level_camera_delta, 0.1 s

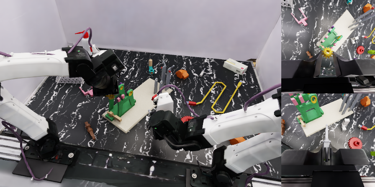R 63 635 495, -27 44 86, 95 -4 32, 20. L -117 552 588, 10 72 69, 99 -17 3, 39. Camera 716, 0 69 72, 100 0 0

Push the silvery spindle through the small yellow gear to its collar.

R484486518512464494480 L512495505470489488461
